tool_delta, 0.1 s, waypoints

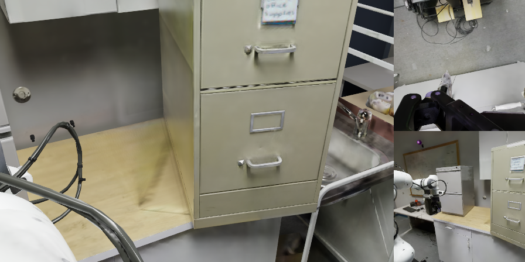R -321 581 455, 10 99 -8, -98 9 -20, 88. Camera 835, 0 51 86, 100 0 0

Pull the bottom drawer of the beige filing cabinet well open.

R465478500494492488500
